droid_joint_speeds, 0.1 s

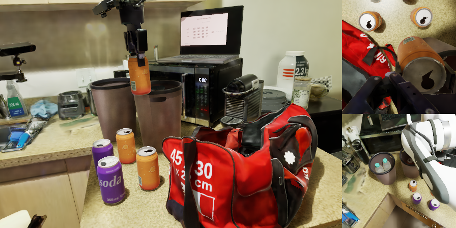R joints 0 -9 12 -108 1 101 28, 508 112 356, 1 -2 -100, 27 96 -1, 58. Camera 95 -487 438, 63 70 -33, 73 -68 -5

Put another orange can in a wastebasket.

[0.03, 0.24, 0.10, 0.36, 0.00, 0.21, 0.67, 0.56]
